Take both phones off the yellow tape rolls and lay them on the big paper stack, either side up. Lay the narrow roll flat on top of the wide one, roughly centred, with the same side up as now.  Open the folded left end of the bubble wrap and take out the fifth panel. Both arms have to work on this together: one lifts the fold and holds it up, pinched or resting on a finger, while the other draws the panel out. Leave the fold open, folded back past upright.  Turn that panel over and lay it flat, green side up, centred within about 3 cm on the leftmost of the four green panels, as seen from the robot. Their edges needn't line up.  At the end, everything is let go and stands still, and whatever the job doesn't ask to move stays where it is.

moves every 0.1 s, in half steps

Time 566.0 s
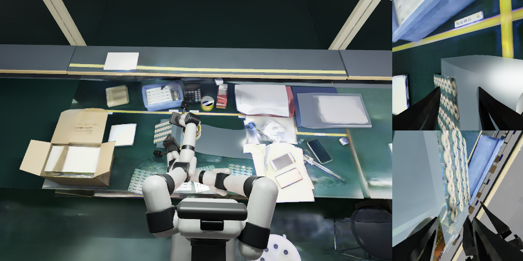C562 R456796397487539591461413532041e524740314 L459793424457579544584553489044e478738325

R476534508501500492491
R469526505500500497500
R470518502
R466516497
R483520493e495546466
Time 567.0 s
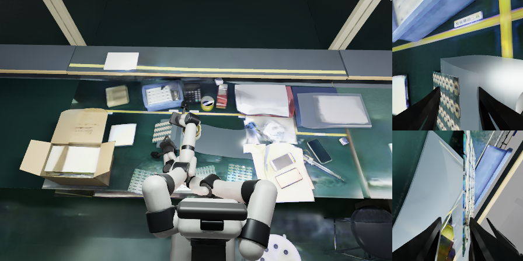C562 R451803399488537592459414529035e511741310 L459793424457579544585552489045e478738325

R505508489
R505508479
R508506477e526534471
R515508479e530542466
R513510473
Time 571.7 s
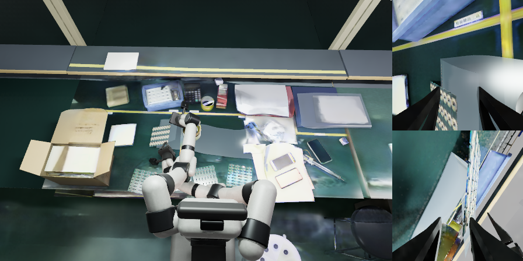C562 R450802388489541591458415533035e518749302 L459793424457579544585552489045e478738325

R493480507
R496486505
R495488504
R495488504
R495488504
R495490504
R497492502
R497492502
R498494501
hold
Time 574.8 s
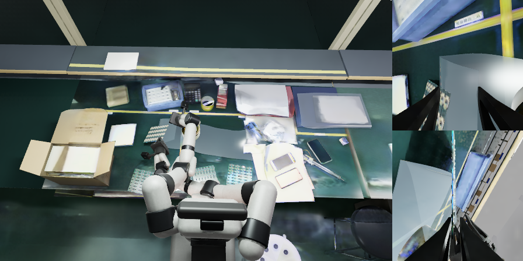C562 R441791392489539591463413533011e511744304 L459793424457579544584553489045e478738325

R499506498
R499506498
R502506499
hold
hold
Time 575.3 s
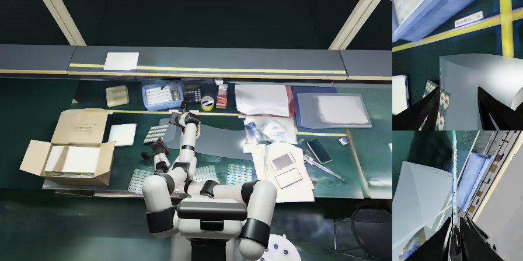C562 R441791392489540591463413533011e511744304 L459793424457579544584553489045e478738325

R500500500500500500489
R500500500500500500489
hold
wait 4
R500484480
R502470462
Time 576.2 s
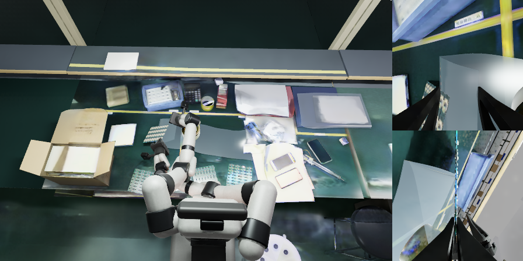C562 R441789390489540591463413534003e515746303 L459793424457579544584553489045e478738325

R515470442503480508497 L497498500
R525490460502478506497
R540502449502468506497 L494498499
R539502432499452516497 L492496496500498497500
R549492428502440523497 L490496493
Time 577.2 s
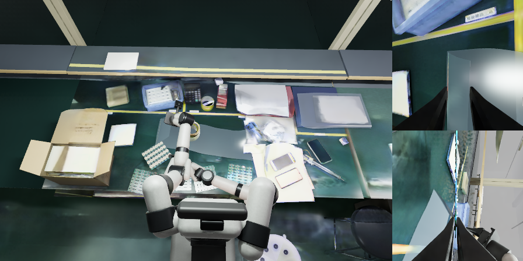C562 R457784362418525552483404520003e570750298 L452789421464583543589544492027e471742323

R531498478485476521497 L463488480495496479500
R529498479475476523497 L463486483495498479500
R532502476466472527497 L469486485494500477500
R536508481456474527497 L461478487494498475495
R530506483449476525497 L452476485495498469495e436488500
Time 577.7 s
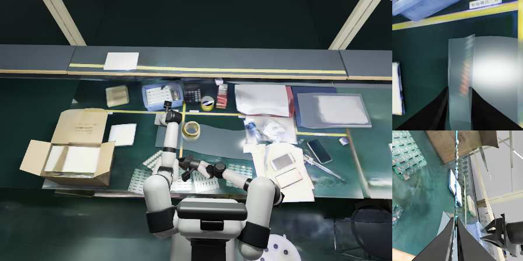C562 R464783355404514523498411546003e575746300 L444786416483591537597522490023e458742322

R517500485445478523497 L444480484495498469495
R511500492444480521497e484504512 L440484482496498471500
R501496494447484519497 L458490486496500478500
R498494497450486516497 L470492492499500488500
R497498492452488512497 L489496495500500490500
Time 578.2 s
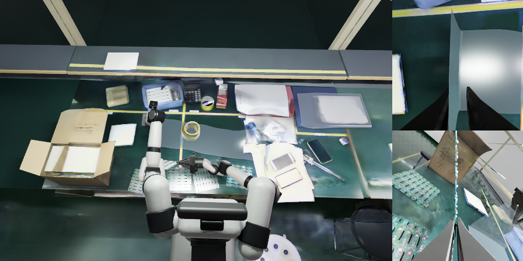C562 R467784352400504503500443582003e573746302 L433784413500594535600503491019e445740320

R495496494455490510497 L496498498500500493500
R491494491451488511497 L496496498
R490496490444488511497 L499500498
R486500488439490507497
R484502485435490505497
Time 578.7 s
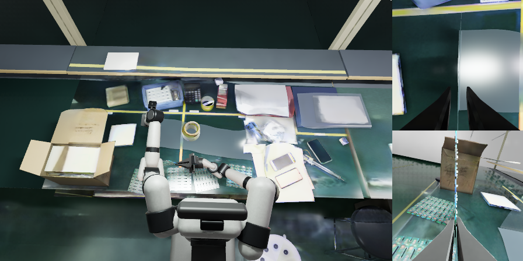C562 R465784350400495494494489599003e571745304 L433784413502594535600502491019e444740320

R479500481434494501497
R475496479436496497497
R470496472438498493497
R468502474437500489497
R460502469438502483497
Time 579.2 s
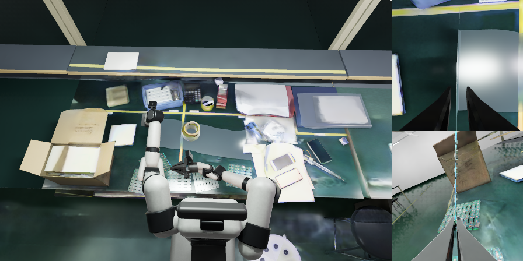C562 R457784344400497495494546589003e572744304 L433784413502594535600501491019e444740320

R456502467439504477497
R454500467441504476497
R451500464441504476497
R445500461441504474497
R441500456443502472497
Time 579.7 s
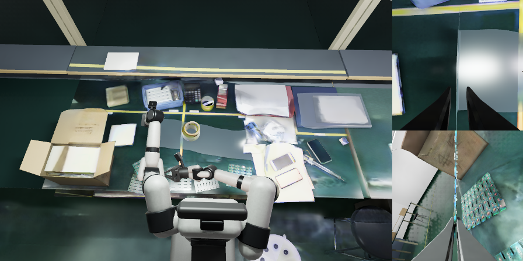C562 R447787336402520497515584552003e568744306 L433784413503594535600501491019e444740320

R438510456448502469497
R437518454453502465497
R449520460464502471497 Le511504502
R462518468474500477497 Le511504502
R480510480486498488497
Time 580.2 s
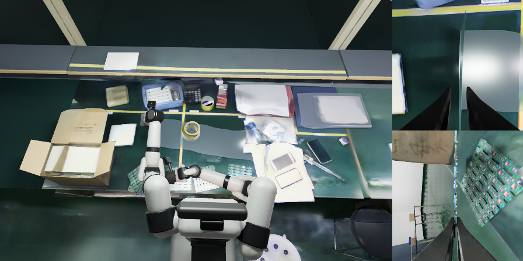C562 R435791328409541491538589524003e556748307 L432783413502594535600501491019e444740320

R491502487495498496497 L506502501
R497500492
R497500492
R497500492
R497500492
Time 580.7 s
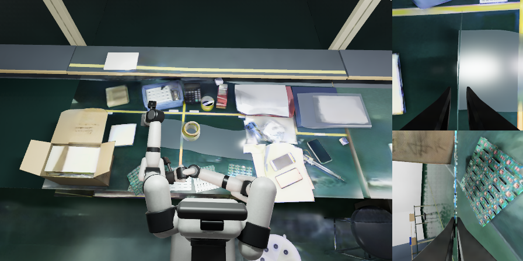C562 R435791328409541491538589523003e555748307 L433783413503594535600501491019e445740320

R499502491
R501502494
hold
hold
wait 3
R499520498498500504497
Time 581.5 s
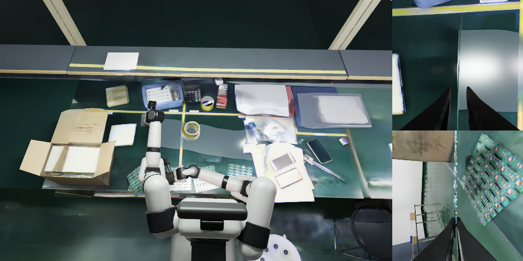C562 R434791327409541490538590522003e554748307 L433783413503594535600501491019e445740320

R499540498496500508497
R500544500497500507497
R501532504499500506497
R497508510
R496500508
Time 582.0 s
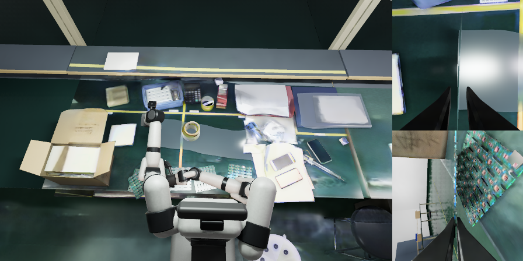C562 R435799326408537488534592520003e553750306 L433783413503594535600501491019e445740320

R497498507
R499498506
R499502506504502495514
R499504506509500489513
R501512504511500485511e493488515
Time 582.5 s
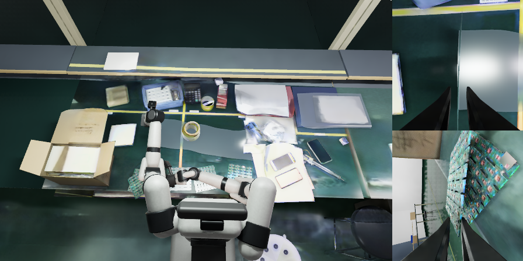C562 R435801326410543489540589522015e552749306 L433783413503594535600501491019e445740320

R499516506509500486500e493486517
R500516507509500486507
R503522510511502485507
R501522504513500483500
R500524503511500482500
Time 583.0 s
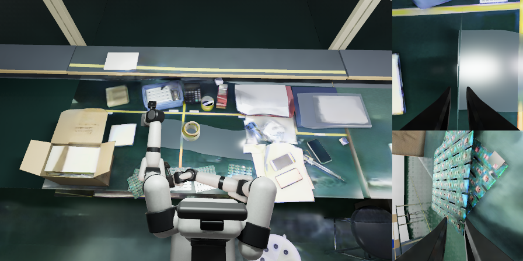C562 R435806327417555492551581529021e550748309 L433783413503594535600501491019e445740320

R499518506511502485500
R499514506511502487500e487482519
R498506501505500494500e493482517 L501498502500500500482
R500500507 L500498500500500500482e508502501
R499496513 L501498502500500500495
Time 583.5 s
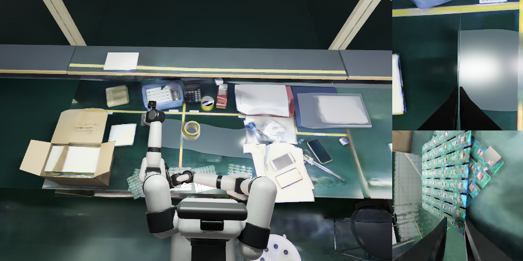C562 R435809326421561495557575533021e548746311 L433783413503594535600501491002e446740320

R501498509
R500498507
R500498507
R507498510
R515498514
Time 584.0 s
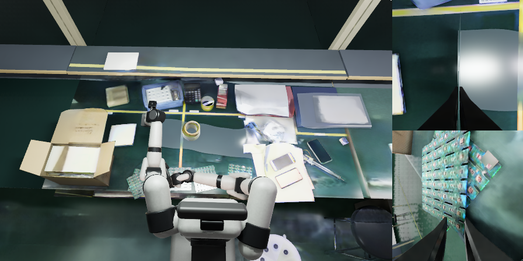C562 R436809327421562496557575533021e548745311 L433783413502594535600501491002e446740320

R521500515
R524502510
R522498506e516478518
R521500509e515474521
R515502507
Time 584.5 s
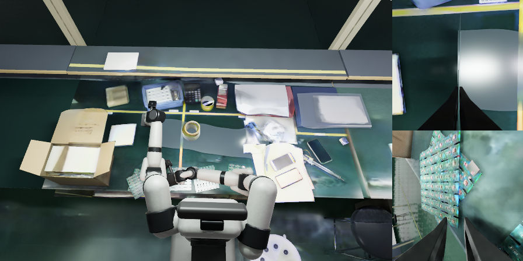C562 R440808331421561496557575533021e551742314 L433783413502594535600501491002e446740320

R508504501
R505506494
R504504495
R503504493
R503504493
R502504496
hold
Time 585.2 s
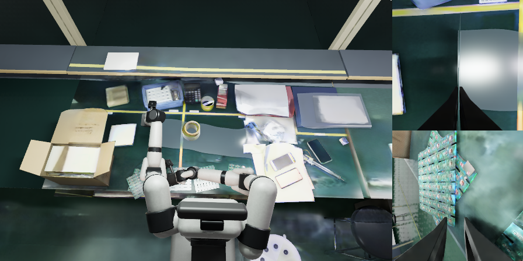C562 R441808331421561496557575533021e552741315 L433783413503594535600501491002e446740320

hold
hold
R507482503500500500524 L502492499
R515464507500500500524 L506484498
R518452511502500499513 L509486496
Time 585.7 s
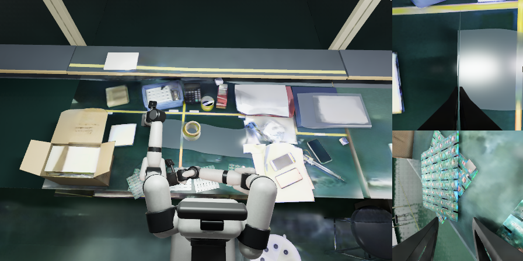C562 R442805331421561496557576532044e554740315 L434783412503594534600500491002e446740320

R518454514e523462525 L510488497502498499499
R518464511e518456529 L509492499
R514472512 L512494499
R508474511 L509494499
R507478507 L509494499501496502499
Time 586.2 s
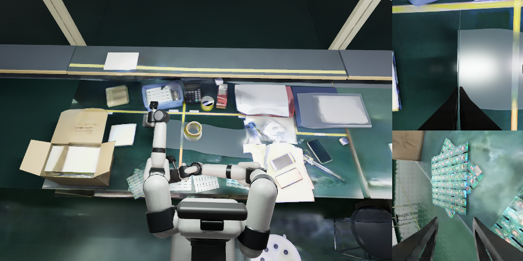C562 R445797333421561496557575532044e558733319 L436782411503594534600500492002e450742320

R509482509e504462522 L510494500
R506484508e500456527 L510496500
R503484508 L503498498
R494484509 L502502499
R496492505 L500504500
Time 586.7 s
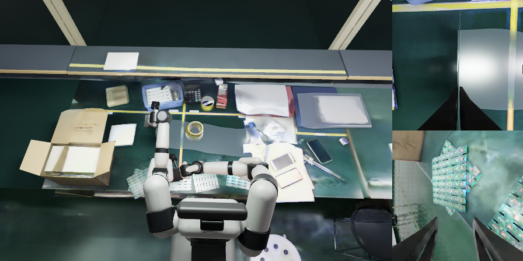C562 R447795333422562496558575532044e559727323 L438783411503594534600499493002e454743320

R495494504e489468518 L500504500
R495494504e486460522 L498504501
R495494506 Le520506500
R495492511 Le517504500
hold
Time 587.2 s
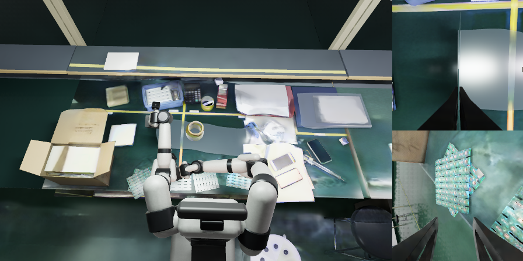C562 R446793334421561496557575532044e558723325 L438783411502594535600500493002e457744320

R499502496 L496498501
L496498501
L496498501
hold
L497498500
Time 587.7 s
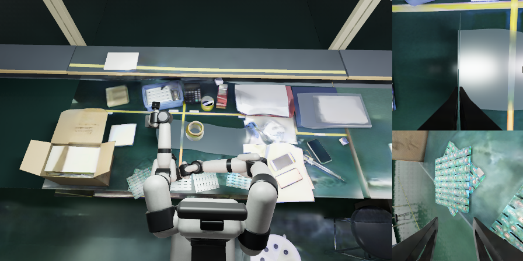C562 R446794333421562496557575533044e557723325 L438783411502594535600500493002e457744320

hold
hold
L497500500500498500540
L497500500500500500540
L500500500500500500533
L503500500500500500513
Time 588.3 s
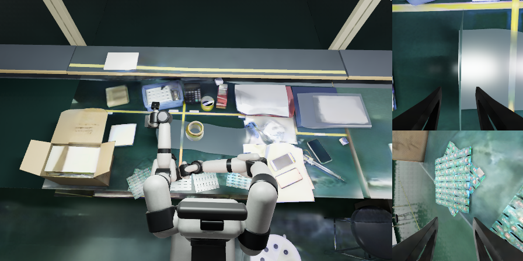C562 R446794333421562496557575533044e557723325 L438783411502594535600500494042e457744320

hold
hold
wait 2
L478500501
L457502502
L442506502
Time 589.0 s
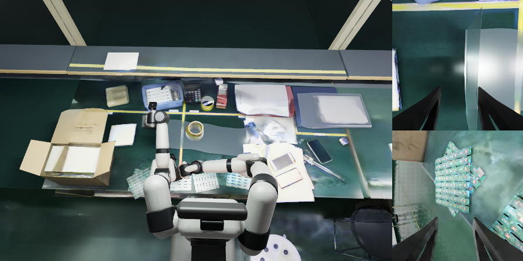C562 R446794333421562496557575533044e557723325 L432784411502594535600500494044e456744320

L442508505
L443506507e500490510
L443506507e498488511
L454478504
L462450503
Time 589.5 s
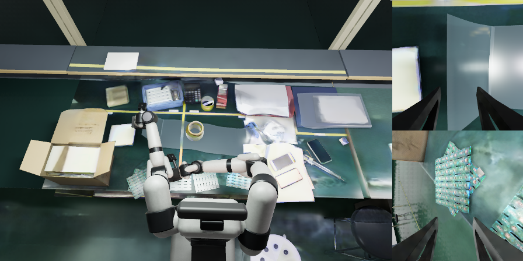C562 R446794333421562496557575533044e557723325 L419784411503594534600499493044e451741322

L464420494
L462408485
L475424486
L478444486504500502500
L477468489
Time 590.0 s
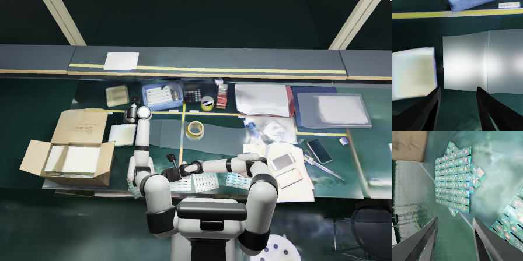C562 R446794333421562496557575533044e557723325 L413766409502593536600501492044e435735319

L488488497
L507502500
L508504501
L507504500
L507504500
L504502499
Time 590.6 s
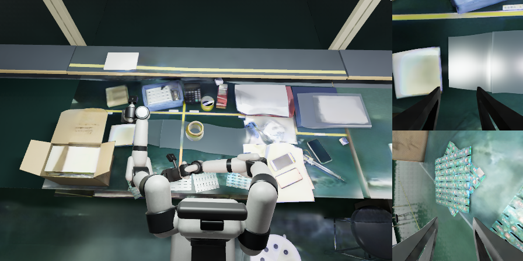C562 R446794333421562496557575533044e557723325 L412765409501593536600501493044e433734319

hold
hold
hold
hold
hold
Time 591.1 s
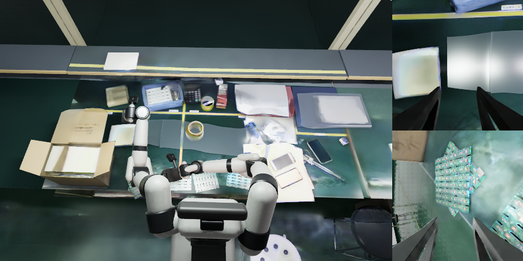C562 R446794333421562496557575533044e557723325 L412765409502593536600501493044e433734319

hold
hold
hold
hold
hold
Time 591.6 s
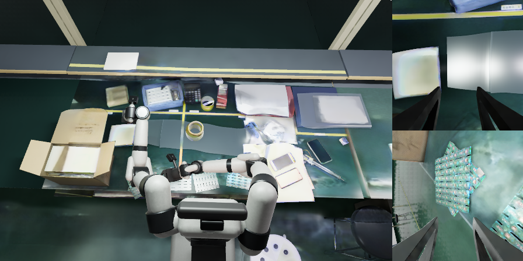C562 R446794333421562496557575533044e557723325 L412765409502593536600500493044e433734319

hold
hold
hold
hold
hold
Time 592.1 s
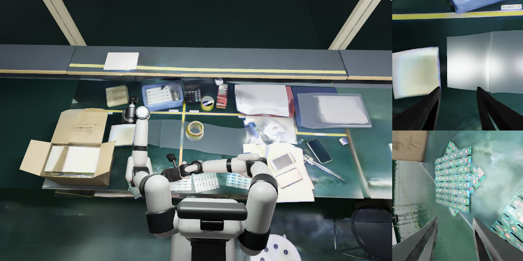C562 R446794333421562496557575533044e557723325 L412765409502593536600500493044e433734319

done
